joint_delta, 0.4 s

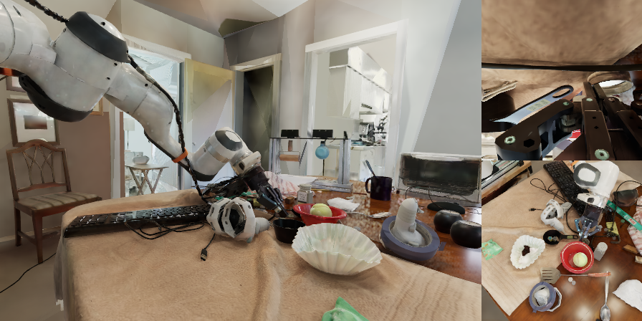R joints 48 78 -53 -70 9 128 96, 755 49 18, 18 -68 -71, 97 26 0, 4. Camera 168 -378 244, 68 73 -9, 73 -68 2

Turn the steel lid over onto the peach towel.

R500503498506499495505496
